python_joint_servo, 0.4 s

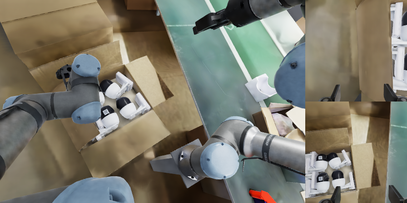R joints -72 -55 -112 -76 82 15, 387 -328 418, 46 0 -89, 2 -100 0, 73. L joints -103 -106 -125 -40 110 -21, 443 132 32, 7 34 -94, 14 -93 -33, 66. Camera 133 44 736, 26 -33 -91, -41 -89 21
right.servo_j([-1.253, -0.968, -1.959, -1.324, 1.427, 0.265])
right.gripper.move(0.073)
left.servo_j([-1.798, -1.850, -2.174, -0.703, 1.924, -0.364])
left.gripper.move(0.066)

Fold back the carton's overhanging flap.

right.servo_j([-1.301, -1.241, -2.051, -1.216, 1.512, 0.193])
right.gripper.move(0.040)
left.servo_j([-1.916, -2.287, -1.956, -0.697, 1.965, -0.558])
